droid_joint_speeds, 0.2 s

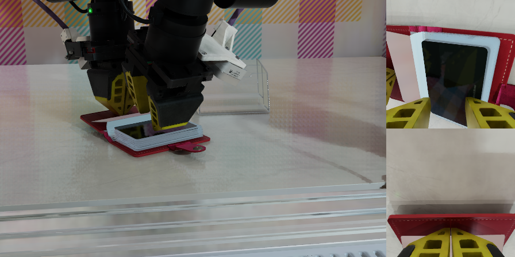R joints 51 147 131 -80 -2 22, 287 65 24, -10 -5 -99, 49 -87 0, 0. L joints -65 112 72 -52 -25 -3, 208 27 35, 37 20 -91, -80 -43 -42, 30. Camera -373 65 197, 94 -14 -30, -14 -99 0

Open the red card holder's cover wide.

[0.01, -0.03, 0.14, -0.19, 0.00, 0.01, 1.00, -0.01, 0.01, 0.01, -0.03, -0.02, -0.02, 0.68]
